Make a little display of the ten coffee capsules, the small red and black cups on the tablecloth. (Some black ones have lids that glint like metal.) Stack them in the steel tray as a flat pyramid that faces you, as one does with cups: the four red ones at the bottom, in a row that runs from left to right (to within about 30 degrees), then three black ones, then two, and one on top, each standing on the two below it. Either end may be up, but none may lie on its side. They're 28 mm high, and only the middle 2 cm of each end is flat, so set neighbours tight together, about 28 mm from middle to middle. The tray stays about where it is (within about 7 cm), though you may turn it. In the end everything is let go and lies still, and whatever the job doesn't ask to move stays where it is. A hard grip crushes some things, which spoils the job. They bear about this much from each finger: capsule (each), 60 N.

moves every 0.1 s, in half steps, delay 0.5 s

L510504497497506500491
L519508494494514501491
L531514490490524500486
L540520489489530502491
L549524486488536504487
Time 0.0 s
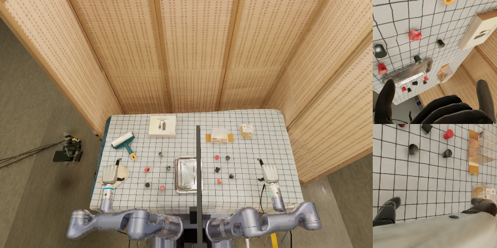C560 R601811349463582543499453588104e620738273 L395808347565560547483452586101e383736270

L554528482486538502491
L556530483487538505487
L557532482485538507492
L560532481485538507487
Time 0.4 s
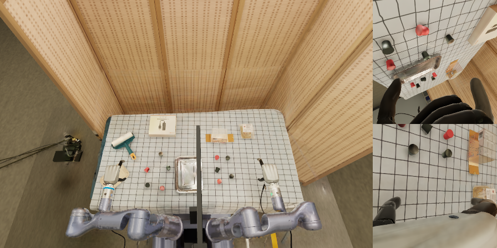C560 R601811349463582543499453588104e620738273 L400810346569562536493456589086e383735272

L557532482487538508491
L559532483489538509487
L560534481489538509491
L563536481489538509500
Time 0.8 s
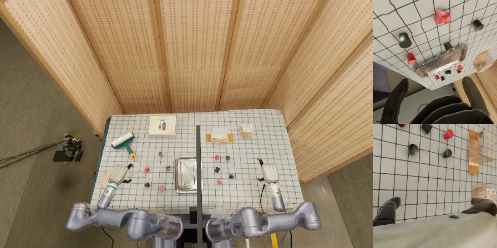C560 R601811349463582543499453588104e620738273 L410815342574566512517464592068e384733278

L562536482489538509500
L563536481489540509500
L560536481490540510500
L560536481492538511500
